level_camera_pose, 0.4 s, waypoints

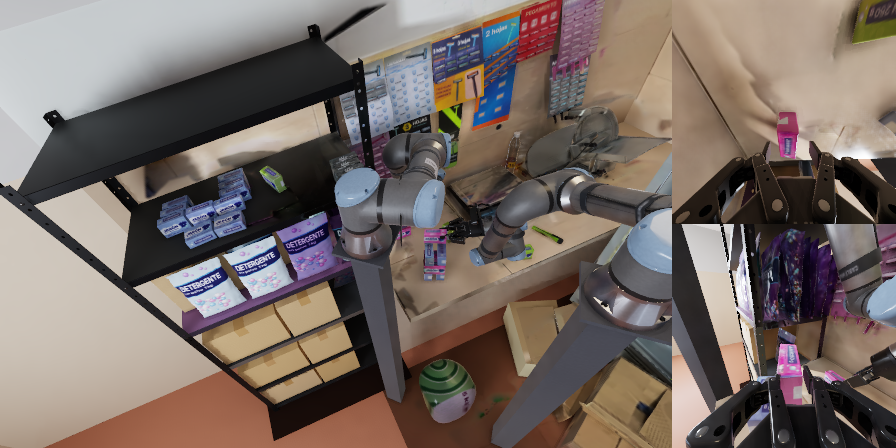R 253 1158 953, -95 26 17, 18 1 98, 37. L 146 1331 1207, -47 87 -14, 28 0 -96, 63. Camera 1428, -14 72 68, 98 19 0
R563790488405526517518501598037 L537833552453587486528500404063

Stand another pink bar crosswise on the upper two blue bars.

R563789488405525517518500598000 L536833552452586485530500405063
